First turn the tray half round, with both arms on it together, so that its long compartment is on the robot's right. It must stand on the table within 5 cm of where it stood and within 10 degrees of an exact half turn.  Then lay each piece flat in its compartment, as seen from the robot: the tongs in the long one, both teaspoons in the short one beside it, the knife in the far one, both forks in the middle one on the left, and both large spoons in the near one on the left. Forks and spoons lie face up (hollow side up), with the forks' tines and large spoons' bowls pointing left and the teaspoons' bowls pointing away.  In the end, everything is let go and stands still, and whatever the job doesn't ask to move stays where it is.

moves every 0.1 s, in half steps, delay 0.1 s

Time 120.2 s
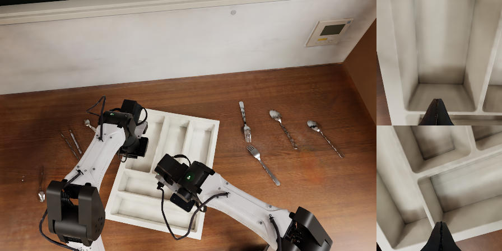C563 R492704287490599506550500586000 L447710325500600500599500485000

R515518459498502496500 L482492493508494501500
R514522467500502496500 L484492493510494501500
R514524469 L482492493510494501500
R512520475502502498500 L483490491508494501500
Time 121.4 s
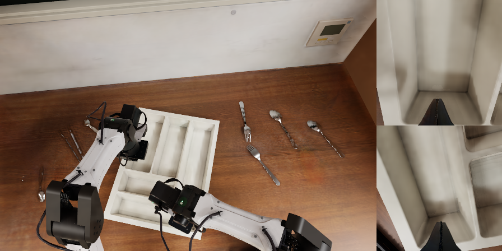C563 R491711275494600502544501590000 L447714325500600503599500486000

R512502499502506500500 L484482493508494501500
R514502499 L484482493508494501500
R512502499 L486484497506494500500
R510500501 L492492499
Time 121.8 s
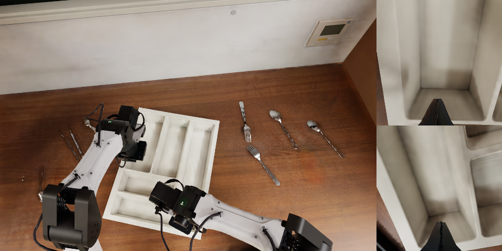C563 R492711274494600502544501590000 L446713324501600506599500487000

R506500500 L496500498
R506502500 L498504498
R504502502
hold
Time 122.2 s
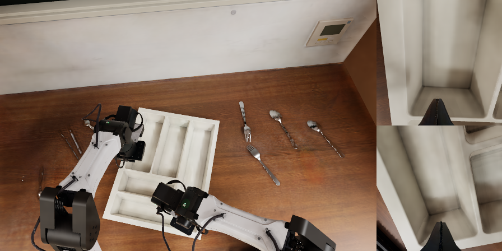C563 R493711274493600502546501589000 L445712324501600506599500488000

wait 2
R506514502500500494500 L497514492488502501500
R512530501497500490500 L495530486476502502500
R512552499495500486500 L495552486466502504500
R510570497491498481500 L498570496464502506500
